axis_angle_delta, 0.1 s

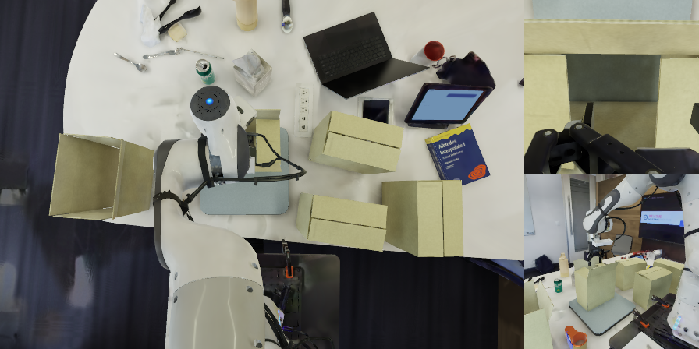R 567 90 335, -8 -1 -100, -2 100 0, 88. Camera 451 8 1107, 4 -2 -100, 1 -100 2

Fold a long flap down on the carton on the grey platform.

position: -9.5 -0.9 4.2; rotation: -0.03 1.00 0.00 12.7
